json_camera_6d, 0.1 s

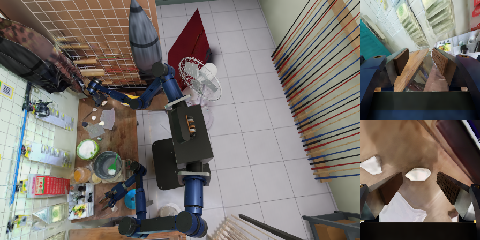R -661 -154 1634, -12 15 98, 65 -74 20, 63. L -496 549 1206, -76 65 -8, -52 -52 68, 45. Camera 1516, 0 -34 -94
{"right": {"position": [-0.661, -0.154, 1.634], "rotation": [-0.754, -0.657, 0.008, 0.645, -0.738, 0.196], "gripper": 0.063}, "left": {"position": [-0.496, 0.549, 1.206], "rotation": [-0.396, -0.559, -0.729, -0.517, -0.520, 0.680], "gripper": 0.045}}

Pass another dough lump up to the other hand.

{"right": {"position": [-0.662, -0.153, 1.648], "rotation": [-0.749, -0.663, 0.008, 0.652, -0.734, 0.192], "gripper": 0.037}, "left": {"position": [-0.496, 0.549, 1.206], "rotation": [-0.394, -0.559, -0.729, -0.517, -0.521, 0.679], "gripper": 0.046}}
